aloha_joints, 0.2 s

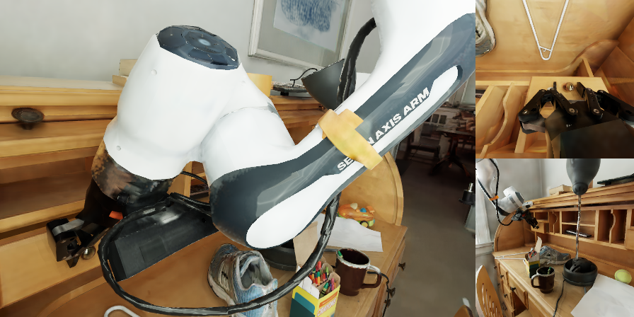R joints 20 31 -2 -103 -45 162 63, 727 252 195, 57 -5 -82, 7 100 -1, 50. Camera 359 468 451, 52 -82 -25, -83 -55 10
[0.358, 0.543, -0.028, -1.795, -0.781, 2.830, 1.091, 0.59]

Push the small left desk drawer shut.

[0.336, 0.605, -0.006, -1.714, -0.753, 2.825, 1.045, 0.59]
